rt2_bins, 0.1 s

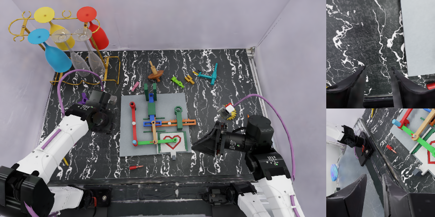R 177 -129 234, 26 93 -27, 52 -37 -77, 25. L 272 229 85, 20 1 -98, -18 -98 -4, 36. Camera 73 -3 839, 37 -2 -93, -2 -100 1

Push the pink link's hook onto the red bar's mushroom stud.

0 128 128 128 128 128 128 188 128 140 126 129 130 124 154
